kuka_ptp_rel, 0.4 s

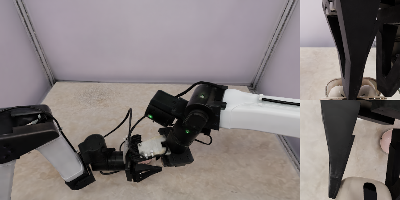R joints 66 102 91 -64 0 -41, 159 -41 169, 10 25 -96, 95 27 17, 25. L joints -56 116 33 86 32 -2, 172 -18 140, 3 -100 4, -100 -3 2, 53. Camera -146 -6 657, 75 2 -66, 3 -100 0

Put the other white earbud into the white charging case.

R: PTP_REL {A1 -1.60, A2 -2.46, A3 -0.01, A4 -2.48, A5 -0.84, A6 -0.46}
R: GRIP(24.1)
L: PTP_REL {A1 0.00, A2 0.00, A3 0.00, A4 0.07, A5 0.00, A6 0.00}
L: GRIP(42.8)
